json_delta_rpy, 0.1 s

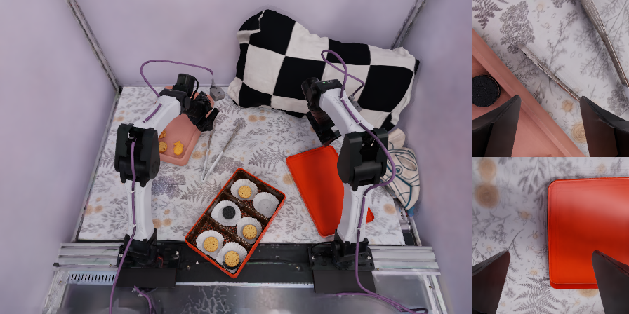R 413 -281 122, 14 -48 -87, -95 -30 1, 89. L 487 142 97, 35 -52 -78, -83 -55 -1, 61. Camera -180 6 971, 50 2 -86, 1 -100 -2

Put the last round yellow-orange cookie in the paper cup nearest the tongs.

{"left": {"position": {"x": 14.3, "y": 4.8, "z": 0.4}, "rotation": {"roll": -0.4, "pitch": -0.2, "yaw": 2.3}, "grip": 0.69}}
